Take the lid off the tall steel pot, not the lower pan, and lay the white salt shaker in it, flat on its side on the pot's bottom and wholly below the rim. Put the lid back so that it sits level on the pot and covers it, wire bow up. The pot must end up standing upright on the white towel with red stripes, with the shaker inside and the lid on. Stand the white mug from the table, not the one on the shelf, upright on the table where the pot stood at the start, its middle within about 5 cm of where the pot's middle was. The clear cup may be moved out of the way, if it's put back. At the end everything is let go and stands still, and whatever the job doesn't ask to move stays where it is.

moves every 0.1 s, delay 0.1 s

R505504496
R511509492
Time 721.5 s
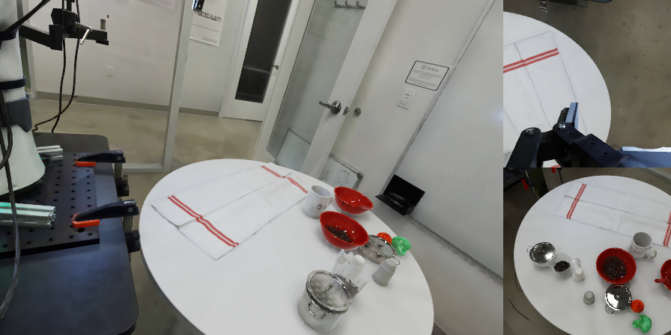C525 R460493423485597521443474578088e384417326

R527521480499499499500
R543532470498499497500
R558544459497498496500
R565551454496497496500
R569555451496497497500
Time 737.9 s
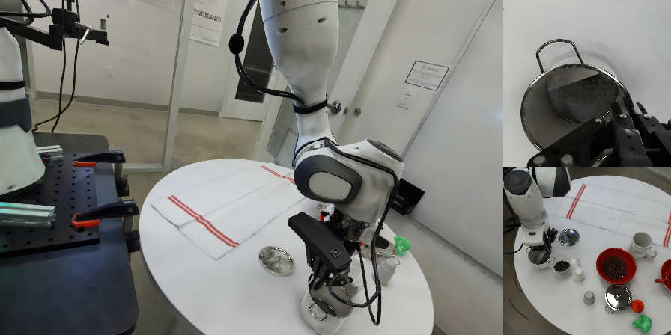C525 R567613349500600499451500587004e483468357

R494489497
R492485496
R490481496
R489477495
R487475495
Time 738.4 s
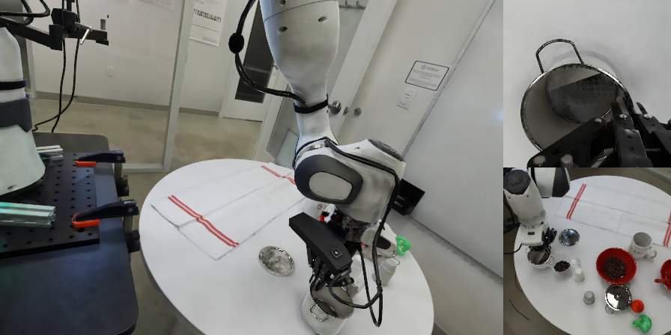C525 R567612348500600500452501587004e482467357

R487475495
R486477495
R486481496
R487484496
R488487497
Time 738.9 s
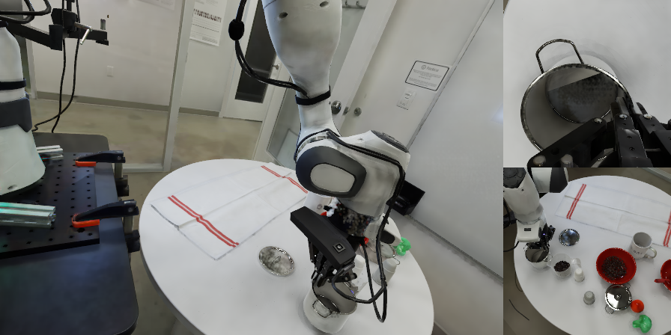C525 R567608348501600500452500588004e481463356

R489488497
R490488497
R490488497
R491489497
R493491498
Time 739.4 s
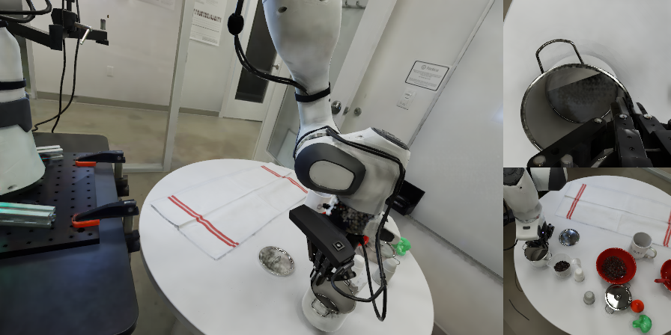C525 R565607347500600500451500587004e481462356

R495495499
R497499501
R499501501
R501503501
R502502500
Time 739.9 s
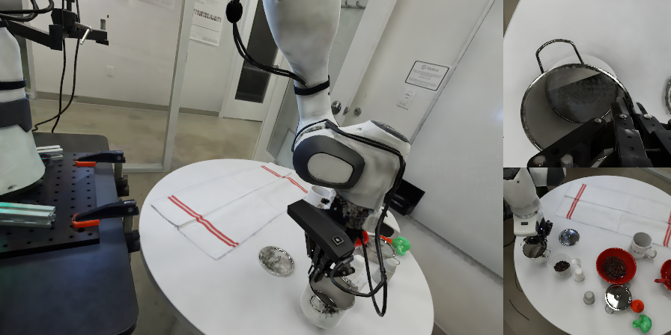C525 R563604347500600500450500587004e479459356

R503502499
R503502499
R502502500
R502502500
R502502500
R502502500
R498498503
R494493505
R474492516
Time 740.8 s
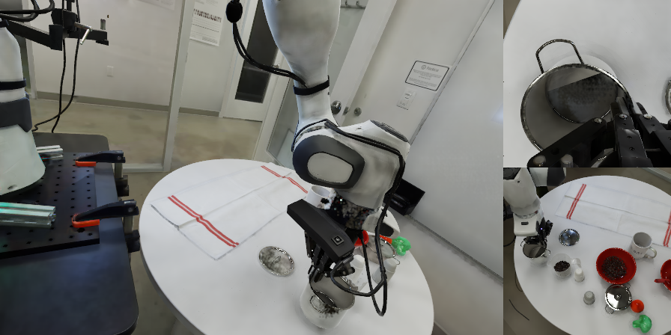C525 R563604347500600500450500587004e479458357

R455490526
R432490538
R418489546
R411488554
R411487558
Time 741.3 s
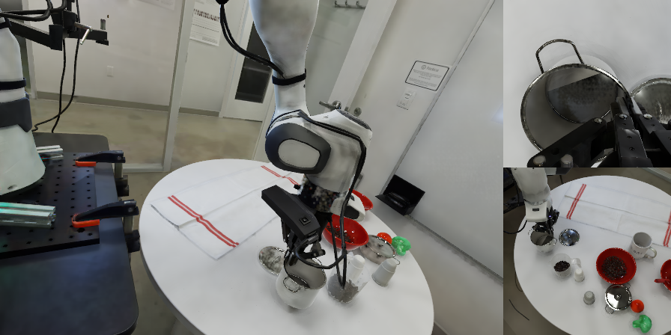C525 R548605358499600499449500586004e474453363

R422486567
R434485574
R455486582
R471487588
R488490591501502498496
